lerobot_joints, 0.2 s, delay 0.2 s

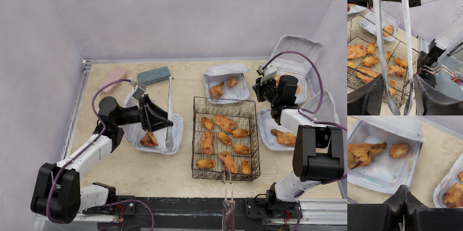R joints -5 93 50 22 -26 -16, 459 -274 149, 86 37 -36, 43 -89 11, 0. L joints -15 71 35 40 66 -33, 244 69 264, 16 -99 2, -85 -12 50, 39. Camera -157 3 986, 50 6 -87, 3 -100 -5
{"right_j1.pos": -4.5, "right_j2.pos": 93.4, "right_j3.pos": 49.6, "right_j4.pos": 21.7, "right_j5.pos": -25.7, "right_j6.pos": -16.5, "right_grip.pos": 0, "left_j1.pos": -15.2, "left_j2.pos": 71.1, "left_j3.pos": 34.7, "left_j4.pos": 39.6, "left_j5.pos": 66.0, "left_j6.pos": -33.3, "left_grip.pos": 45}

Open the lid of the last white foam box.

{"right_j1.pos": 2.2, "right_j2.pos": 102.4, "right_j3.pos": 55.7, "right_j4.pos": 25.6, "right_j5.pos": -20.9, "right_j6.pos": -12.1, "right_grip.pos": 0, "left_j1.pos": -15.2, "left_j2.pos": 71.1, "left_j3.pos": 34.7, "left_j4.pos": 39.6, "left_j5.pos": 66.0, "left_j6.pos": -33.3, "left_grip.pos": 33}
